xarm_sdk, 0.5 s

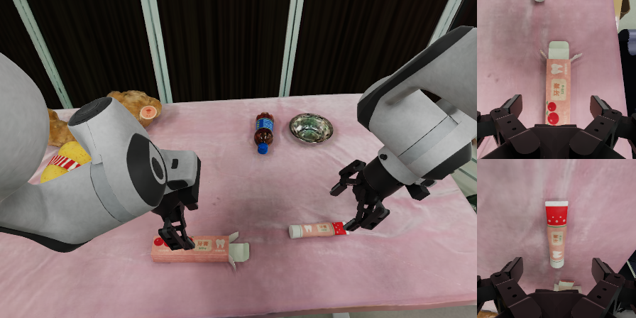R 412 -254 94, -5 49 -87, -99 -12 -1, 85. L 359 72 114, 1 -34 -94, -100 -1 -1, 85. Camera -12 -18 725, 67 -1 -74, 0 -100 1
right.set_servo_cartesian([412.0, -254.5, 94.2, -179.5, 29.3, -82.9])
right.set_gripper_position(849)
left.set_servo_cartesian([358.5, 71.8, 113.7, -179.6, -20.0, -89.6])
left.set_gripper_position(849)

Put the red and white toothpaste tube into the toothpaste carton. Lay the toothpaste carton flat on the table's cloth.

right.set_servo_cartesian([413.3, -255.9, 89.6, -179.7, 29.9, -82.8])
left.set_servo_cartesian([359.9, 70.3, 108.4, -179.8, -20.0, -89.8])
